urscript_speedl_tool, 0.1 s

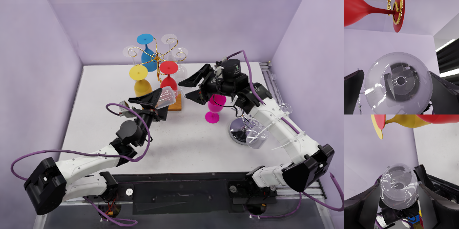R 38 597 488, -76 41 51, 36 91 -19, 56. L -50 631 476, 31 -18 93, -25 -96 -10, 91. Camera 954, -2 84 53, 100 2 0

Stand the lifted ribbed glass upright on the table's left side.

speedl(in_tool([0.000, 0.000, 0.000, 0.00, 0.00, 0.00]), a=5) # right
rq_move(212) # right
speedl(in_tool([0.000, 0.000, 0.000, 0.00, 0.00, 0.00]), a=5) # left
rq_move(0) # left
